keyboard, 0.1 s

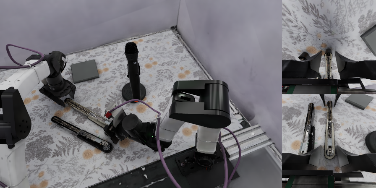R -132 707 339, -80 35 48, 51 -1 86, 56. L -343 705 469, -21 97 12, 51 1 86, 52. Camera 729, -1 82 58, 100 1 0

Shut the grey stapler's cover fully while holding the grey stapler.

R> x42 L> x29
